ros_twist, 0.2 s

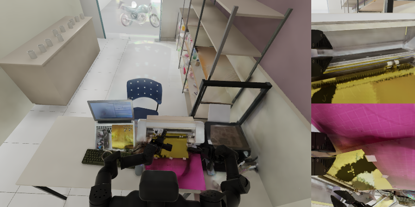R 494 -288 116, 40 79 -46, 5 49 87, 10. L 624 -77 176, 88 -33 -34, -31 12 -94, 14. Camera -83 18 1293, 69 0 -73, 3 -100 3

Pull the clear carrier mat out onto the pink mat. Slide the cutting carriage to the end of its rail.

right_twist: {linear: {x: -0.109, y: 0.003, z: 0.002}, angular: {x: 0.01, y: -0.02, z: 0.09}}
right_gripper: {position: 0.000}
left_twist: {linear: {x: -0.002, y: 0.100, z: 0.001}, angular: {x: -0.01, y: 0.03, z: 0.02}}
left_gripper: {position: 0.014}
